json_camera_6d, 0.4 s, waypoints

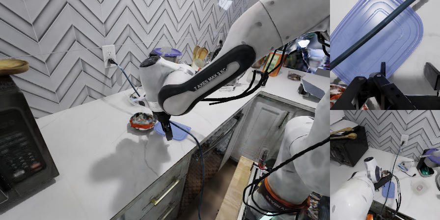R 11 104 705, 17 73 66, 25 62 -75, 61. Camera 504, 7 -84 -55
{"arm": {"position": [0.011, 0.104, 0.705], "rotation": [0.953, -0.293, 0.075, 0.248, 0.616, -0.747], "gripper": 0.061}}

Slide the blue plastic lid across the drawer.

{"arm": {"position": [0.017, 0.099, 0.714], "rotation": [0.791, -0.566, 0.233, 0.574, 0.555, -0.603], "gripper": 0.060}}
